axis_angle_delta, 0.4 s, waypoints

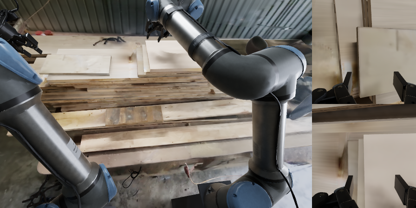R 789 -64 370, 13 31 -94, 5 -95 -30, 61. L 713 540 322, 15 -34 -93, -3 -94 34, 62. Camera 25 43 849, 55 -13 -82, -10 -99 9

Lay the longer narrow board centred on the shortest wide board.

right position: -6.1 18.7 -4.0; rotation: 0.00 -0.47 -0.88 0.4; gripper: 6.2
left position: 0.1 -0.1 0.0; rotation: -0.25 -0.40 -0.88 0.1; gripper: 6.2
